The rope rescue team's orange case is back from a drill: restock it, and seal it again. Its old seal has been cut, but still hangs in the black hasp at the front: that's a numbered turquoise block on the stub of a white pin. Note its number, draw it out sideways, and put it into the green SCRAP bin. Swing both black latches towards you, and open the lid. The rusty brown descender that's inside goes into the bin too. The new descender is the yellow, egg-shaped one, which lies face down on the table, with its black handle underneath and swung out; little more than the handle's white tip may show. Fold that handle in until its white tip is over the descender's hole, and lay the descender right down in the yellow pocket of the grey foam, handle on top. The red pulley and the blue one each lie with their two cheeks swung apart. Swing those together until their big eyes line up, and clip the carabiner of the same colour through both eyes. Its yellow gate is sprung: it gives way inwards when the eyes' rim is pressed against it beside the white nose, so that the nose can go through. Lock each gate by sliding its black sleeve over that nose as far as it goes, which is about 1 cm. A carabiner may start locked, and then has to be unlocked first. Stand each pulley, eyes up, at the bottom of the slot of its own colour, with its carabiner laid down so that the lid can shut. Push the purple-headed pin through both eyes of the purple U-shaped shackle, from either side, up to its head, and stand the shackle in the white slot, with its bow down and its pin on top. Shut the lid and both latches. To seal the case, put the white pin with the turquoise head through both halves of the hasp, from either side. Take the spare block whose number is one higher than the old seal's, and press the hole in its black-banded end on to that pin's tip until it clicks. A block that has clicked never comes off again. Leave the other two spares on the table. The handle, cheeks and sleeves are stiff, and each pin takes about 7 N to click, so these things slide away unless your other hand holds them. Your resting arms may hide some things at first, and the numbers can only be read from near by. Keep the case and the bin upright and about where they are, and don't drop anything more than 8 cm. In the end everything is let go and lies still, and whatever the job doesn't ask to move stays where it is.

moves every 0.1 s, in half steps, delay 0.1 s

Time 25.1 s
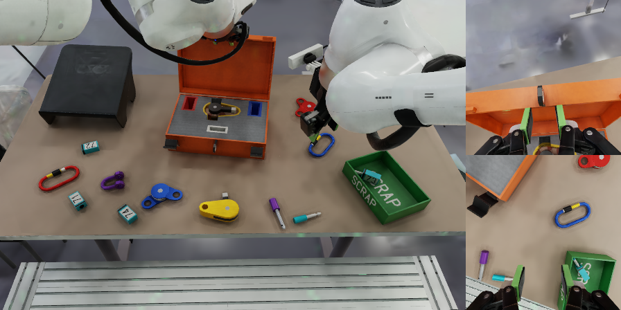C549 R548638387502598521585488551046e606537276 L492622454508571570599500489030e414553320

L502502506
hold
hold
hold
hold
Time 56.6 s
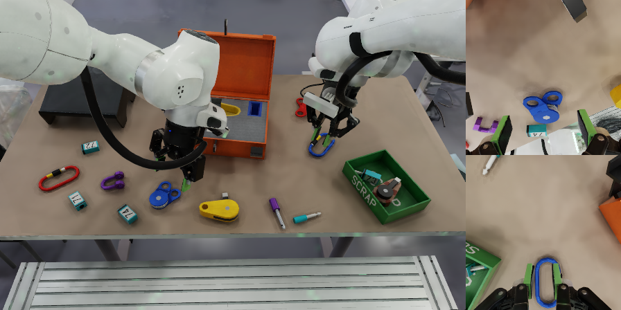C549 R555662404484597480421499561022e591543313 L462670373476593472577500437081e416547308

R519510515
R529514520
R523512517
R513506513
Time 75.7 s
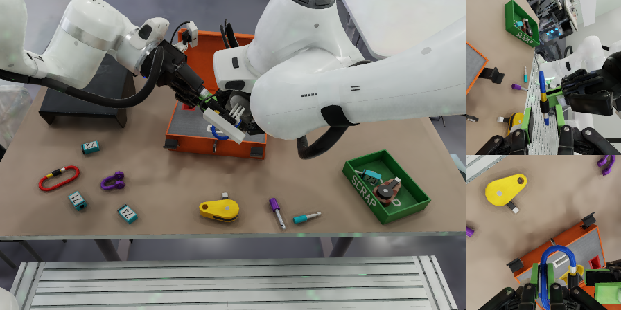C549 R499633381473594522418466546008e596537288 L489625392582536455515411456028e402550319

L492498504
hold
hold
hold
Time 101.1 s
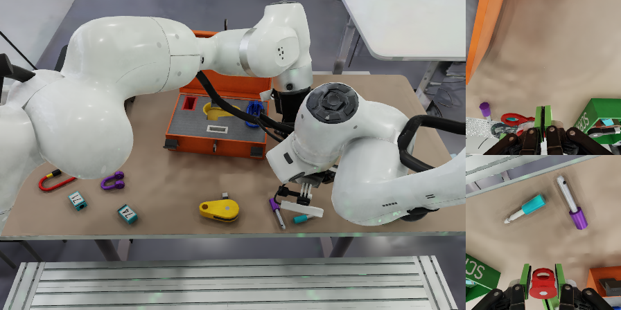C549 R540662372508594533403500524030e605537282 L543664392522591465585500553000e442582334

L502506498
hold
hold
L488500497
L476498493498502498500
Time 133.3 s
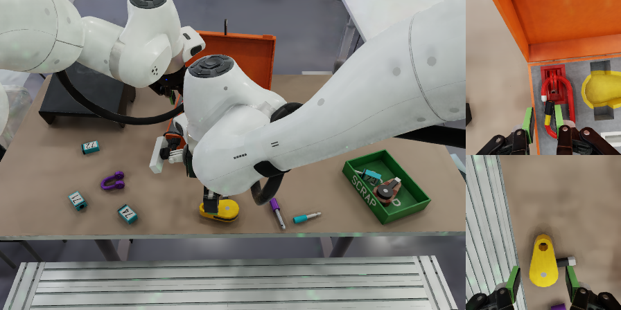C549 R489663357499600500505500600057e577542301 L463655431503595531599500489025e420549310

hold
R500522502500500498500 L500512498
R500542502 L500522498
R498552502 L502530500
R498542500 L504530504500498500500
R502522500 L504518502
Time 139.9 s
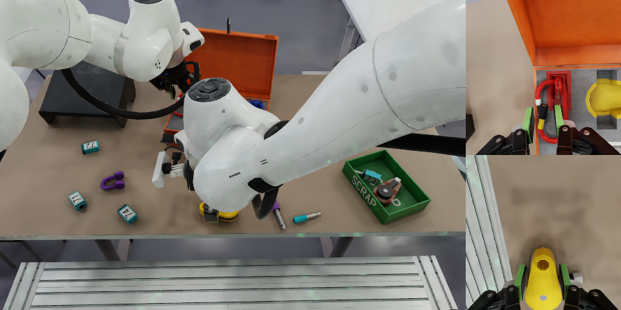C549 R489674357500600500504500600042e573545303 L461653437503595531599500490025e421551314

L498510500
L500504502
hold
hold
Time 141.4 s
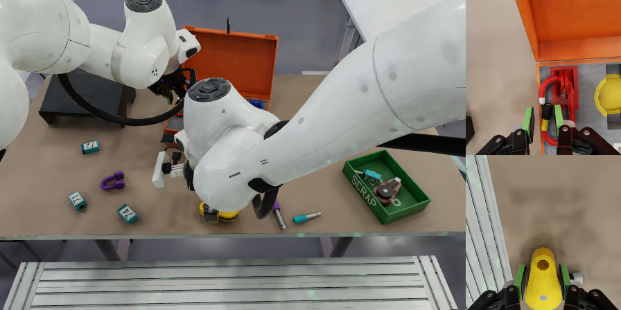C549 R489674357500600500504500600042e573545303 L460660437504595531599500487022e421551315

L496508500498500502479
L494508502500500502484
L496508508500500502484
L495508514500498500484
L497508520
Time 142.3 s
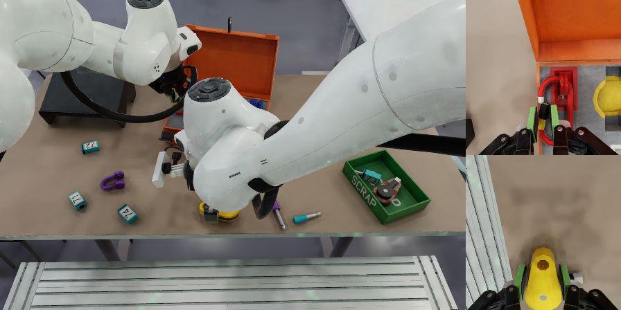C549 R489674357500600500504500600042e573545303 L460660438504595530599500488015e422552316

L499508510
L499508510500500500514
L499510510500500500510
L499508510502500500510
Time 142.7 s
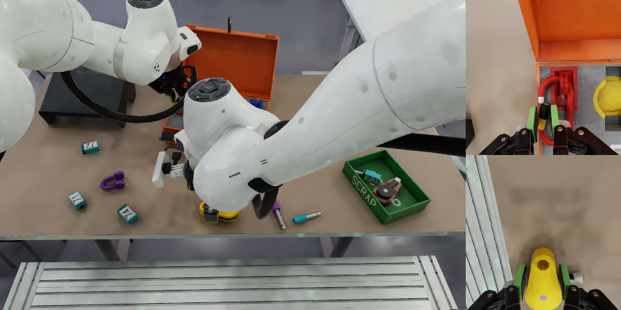C549 R489674357500600500504500600042e573545303 L460660439504595530599500488019e422552316

L504502504
L504470496
L498450496
L498460500
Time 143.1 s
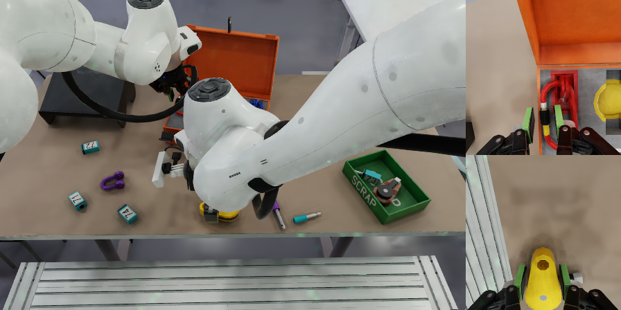C549 R489674357500600500504500600042e573545303 L460656440505595531599499488025e422553316

L500488500
L500510502
L500504504
hold
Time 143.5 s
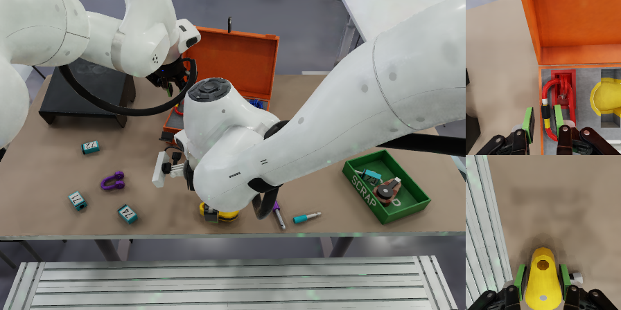C549 R489674357500600500504500600042e573545303 L460655439504595531599500488025e421552315

hold
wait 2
L502510494
L503520488
L503520490
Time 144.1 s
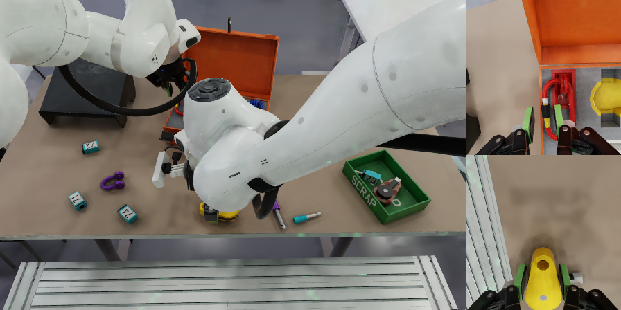C549 R489674357500600500504500600042e573545303 L460656438504595531599500488025e421552315

L500516498
L500514502
L500518502
L500514500
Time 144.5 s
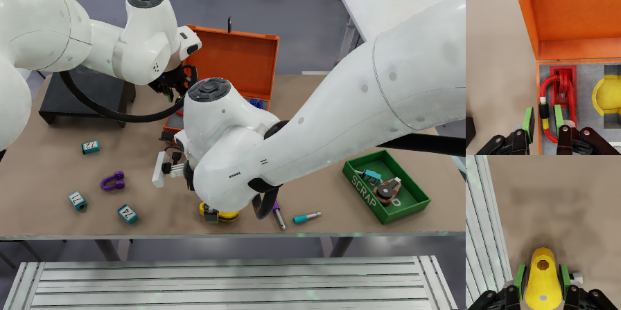C549 R489674357500600500504500600042e573545303 L460659438504595531599500488025e421552315

L502506500
hold
L502500500500500500475
L500500500500500500475
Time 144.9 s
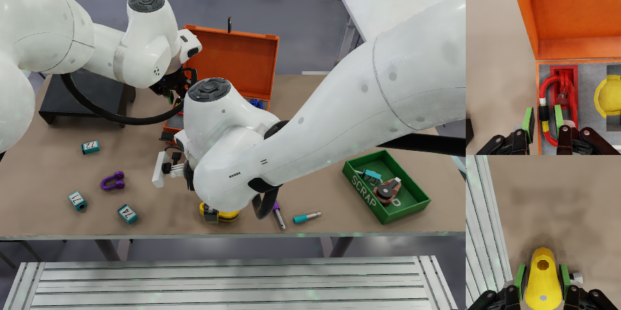C549 R489674357500600500504500600042e573545303 L460660438504595531599500488022e422552316

L500500500500500500478
L500500500500500500486
L504498498500504500486
L508498494500508500486
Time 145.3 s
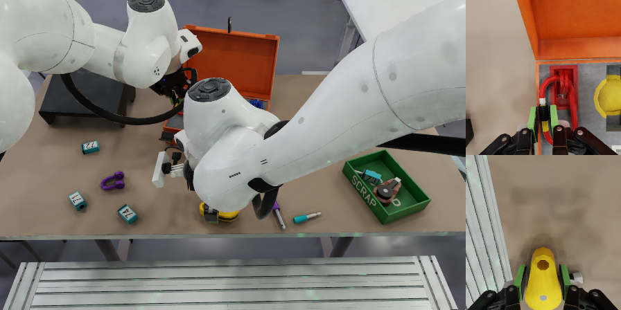C549 R489674357500600500504500600042e573545303 L460660438504595531599500487014e422552316

L510498495500510500490
L510500495500510500490
L506500498500506500490
hold
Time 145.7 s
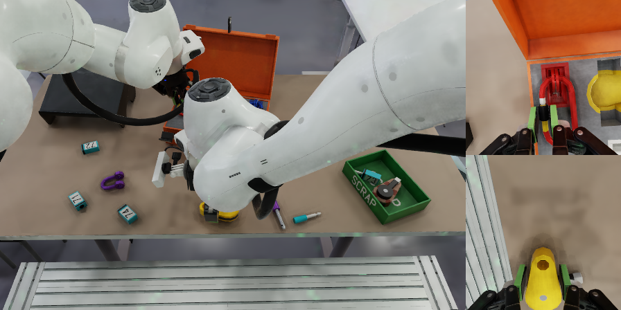C549 R489674357500600500504500600042e573545303 L462660437505595531598501481014e421552316

hold
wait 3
L502500506
L501500514
L503502520
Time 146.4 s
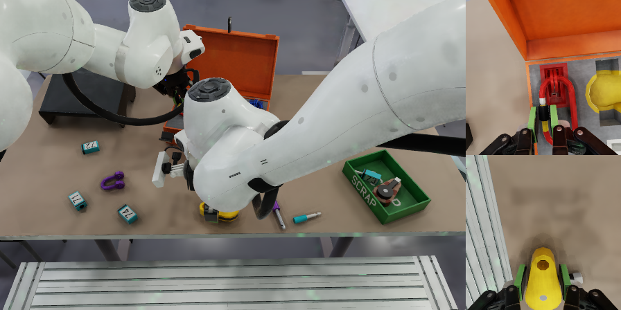C549 R489674357500600500504500600042e573545303 L462660438506595531598501481014e422552316

L505502520
L503502512
L502500506
L502500506
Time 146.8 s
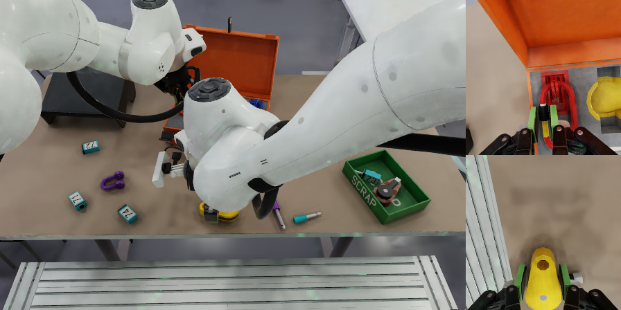C549 R489674357500600500504500600042e573545303 L463660440505595530598501481014e422554318

L502500506
L502500506500500498514
L502500506500500500511
L500500504500500500511
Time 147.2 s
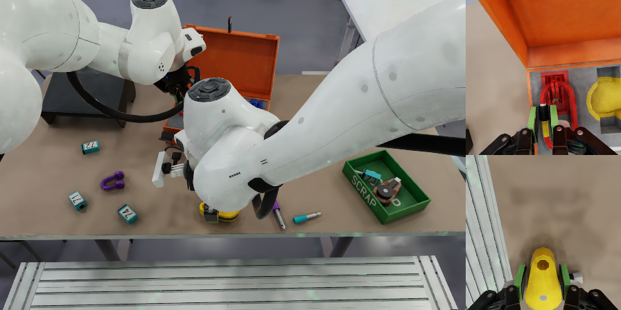C549 R489674357500600500504500600042e573545303 L463660440506595531598500481018e422554318

L500502496
L498476494
L498452496
L496460496
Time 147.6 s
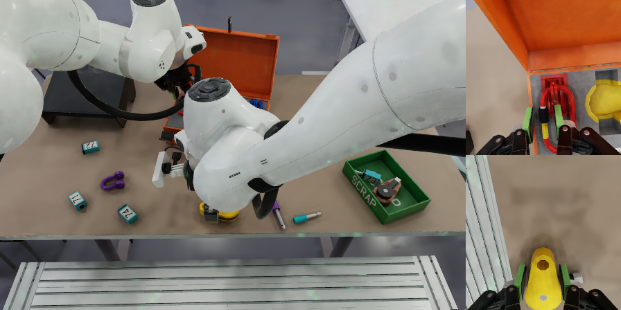C549 R489674357500600500504500600042e573545303 L463658441506595531598500481025e422554318

L496490498
L500510500
L502504500
hold
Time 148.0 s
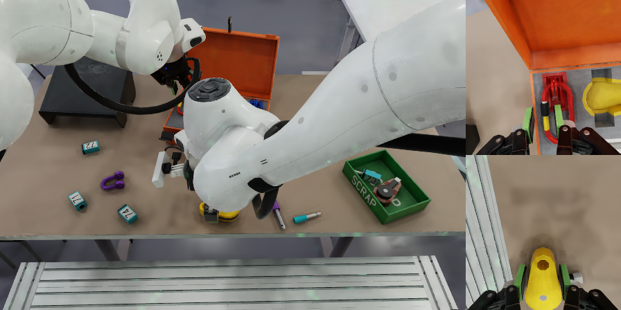C549 R489674357500600500504500600042e573545303 L463655440506595530598500481025e421552316

hold
hold
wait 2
R500476504500502506490 L507494482501510488500
R501452510499504514490 L516490465501520476500
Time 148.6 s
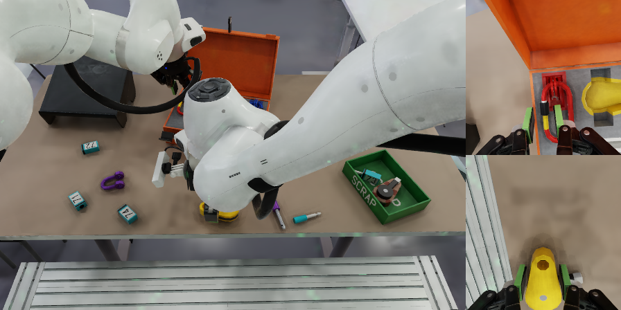C549 R489673357500600500504500600042e574544303 L464654440507595530598499480025e420552316

R505444516499508526490 L516486455504524466494
R509458518496510534490 L514490457504524468494
R507474520496508538490 L522490459506524468493
R505470522496508536490 L522488459506524468500
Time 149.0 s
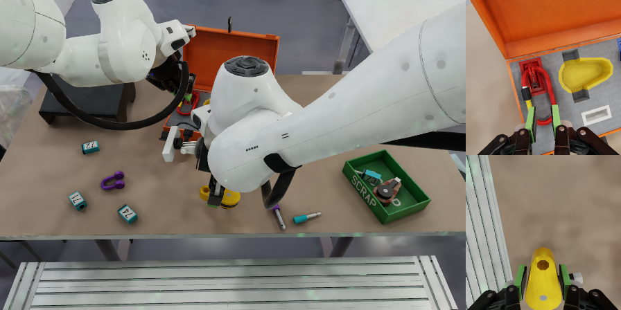C549 R489664361481598500510502599042e582541299 L467652431531591529591480464018e413547310

R505464520496508536490 L518486459508522468495
R505464520496508538490 L518486457506522468500
R505466522494508538490 L520486459508522468495
R503466522494508538490 L518486459510522468500
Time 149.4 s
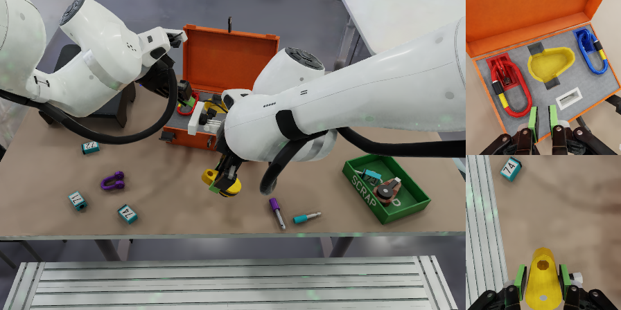C549 R490656367453588499516510598042e588539296 L472649421557578524575462447012e408544305

R503464522494506538490 L516486459510520468495
R505464522494506538490 L518486457510520468500
R505464522492506538490 L518484461512518469495
R503462522492506538490 L516486461512518467500
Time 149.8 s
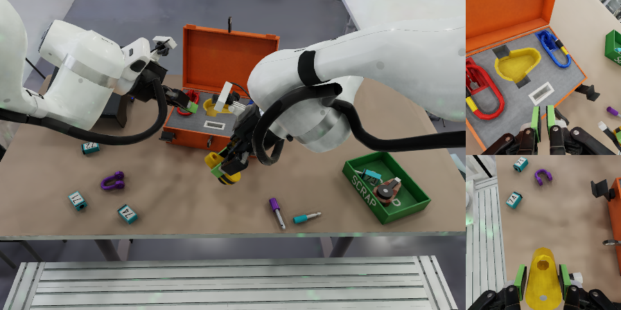C549 R490649372431572498517519597042e591538296 L475646412576562519557451434006e406543303

R503464522492506536490 L516484459512518467495
R505464524492506536490 L514484461512516467500
R505462522490506538490 L514484461514514469500
R505462524490504538490 L516486459514514469500
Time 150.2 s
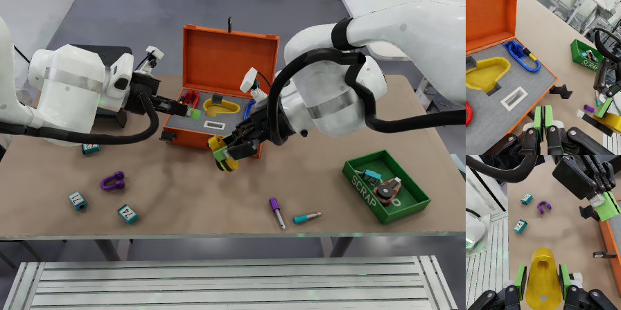C549 R490641377414552497515530594042e593539298 L479643403590541513535446423001e404543303

R505468524490504536490 L516484461514514467500
R503468524490504536490 L516486465514514467500
R503466524490504536490 L514488465514512467499
R505466524490502536490 L514488465514510469499
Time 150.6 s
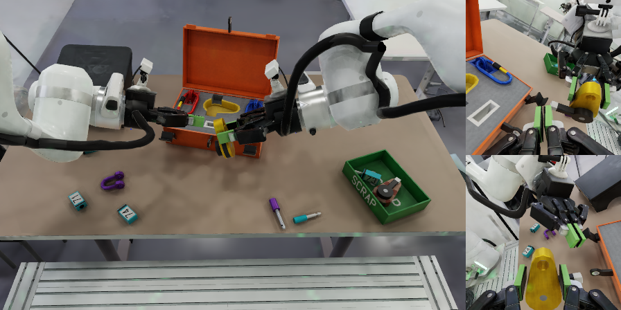C549 R491634382405531497509539592042e593539301 L482640395598520506516447417001e403544305

R503480516495500522490 L507492478509506480499
R501482514495500520490 L502498498502502494499
R499476512493502522490 L500496508
R505474516493502524490 L500498504
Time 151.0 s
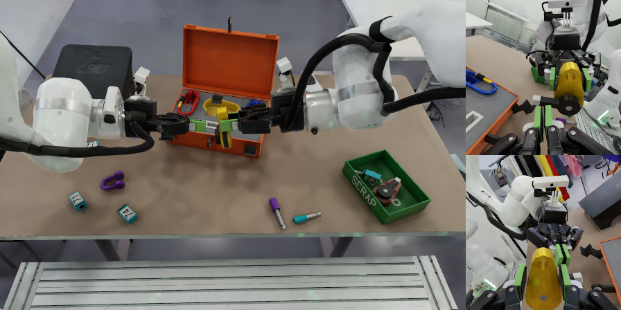C549 R491628386401510497502545589042e591541306 L484638391600509502507450414001e403545309

R505492510497500512490
R498490506497498510490
R500486506495500512490
R503488510495500514490
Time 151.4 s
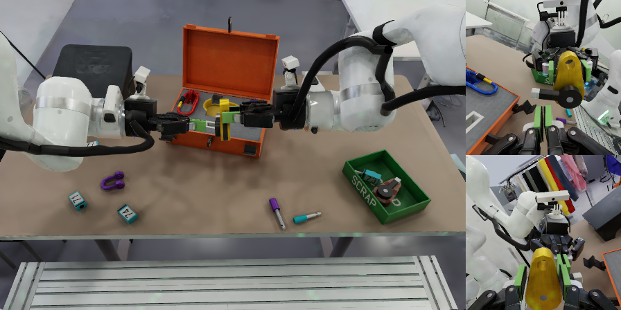C549 R492626388400501496497548588042e589542309 L483638391600509503507450414001e403545309

R505488510495500512490
R502486508495500512490
R502488506495500512490
R502494504498500508490
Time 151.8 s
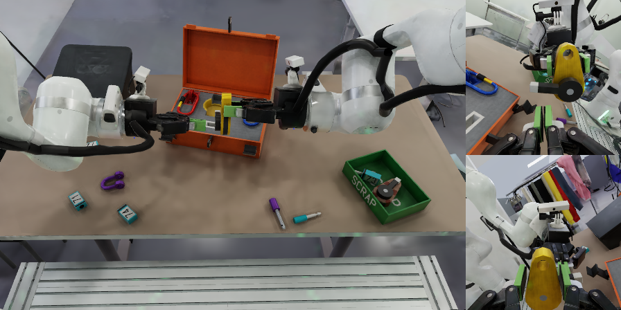C549 R493624389400494496494549587042e588543312 L483638391600509503507450414001e403545309

hold
hold
hold
hold
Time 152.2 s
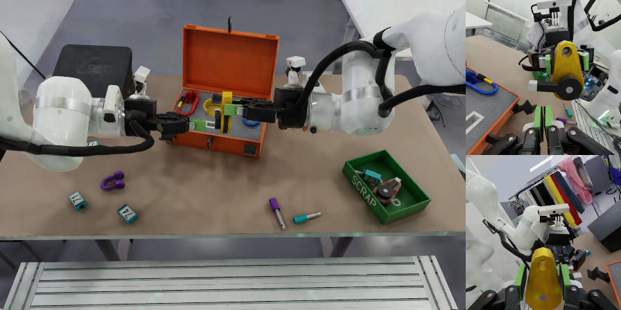C549 R493623390400492496493550587042e587544313 L483638392600509503507450414001e404545309

L526504503
L552506507502498502499
L545494520
L516478533
L492460532
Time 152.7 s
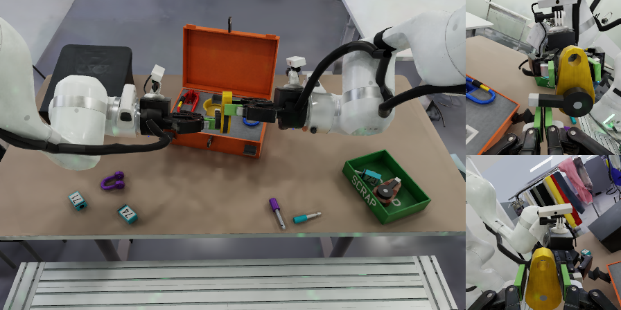C549 R493623390400491496493550586042e587544313 L491638394599510504508451413001e405545309

L499458518
R500504498 L508452502
L506452496
L505454484
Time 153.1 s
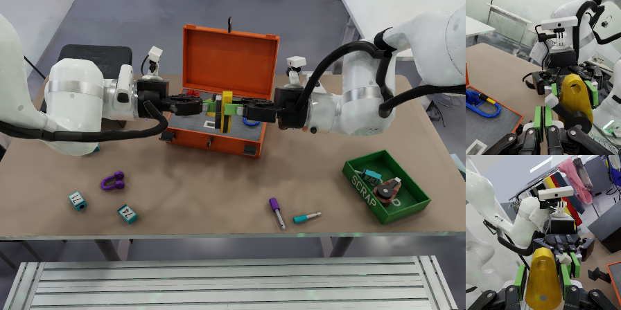C549 R493623390400491496493550586042e587543313 L491627398599510504508451413001e404544306

L505460474
L503478478
L503494490
R500502504 L482510495
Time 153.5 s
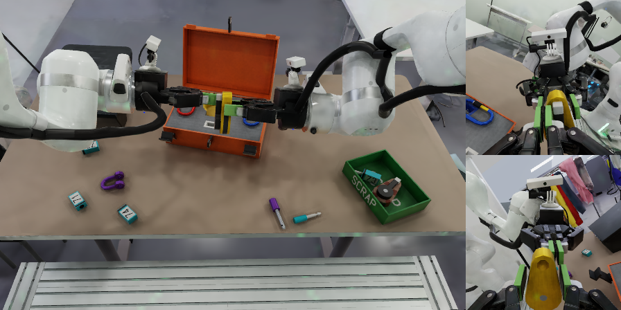C549 R493623389400492496492550586042e587543313 L491622395599511505509451413001e403542300

L464516494
L466514494
L491510485500502498521
L509514476500502500521
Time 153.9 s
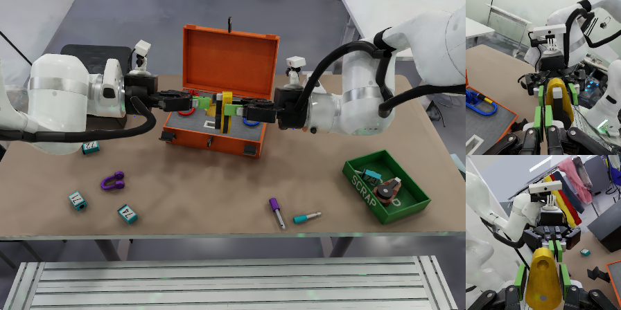C549 R493623390400492496493550586042e587544313 L486625394599510504508451413005e402542300

L505512482500500500518
L499508486500498500531
L501506484500500500522
L501512480500500500522
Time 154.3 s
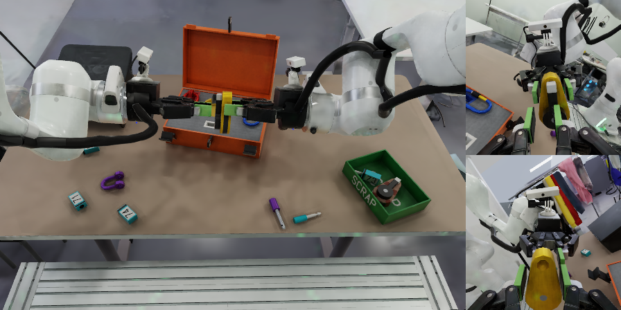C549 R493623390400492496493550586042e587544313 L487627390599510504508451413031e402542300

L503506490500500500513
L502502492500500500526
L503504488500500500521
L501508484500500500518
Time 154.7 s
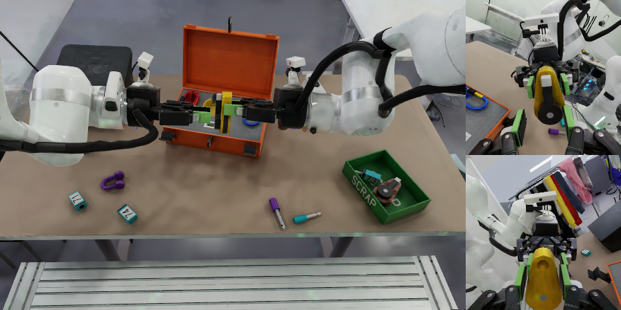C549 R493623390400492496493550586042e587544313 L487628388599510503508451413052e402541299

L501508486500500500509
L503506490
L502502496
hold
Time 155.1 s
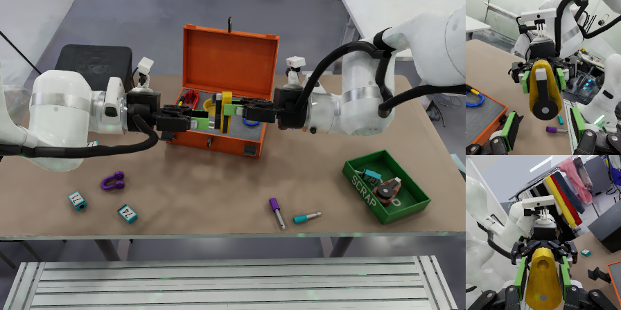C549 R493623390400492496493550586042e587544313 L488630386599510503508451413066e402541298

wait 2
L512500499498500498500
L520500499
L524502499498498496500
L512504503
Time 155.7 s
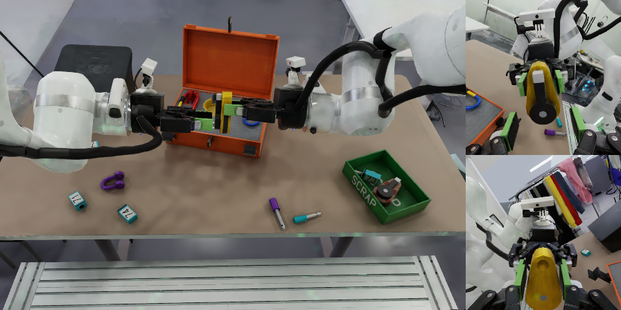C549 R493623390400492496493550586042e587544313 L491629386600508504508450414066e403541299

L510504501
L512502499
L516502501
L516502501500500498500
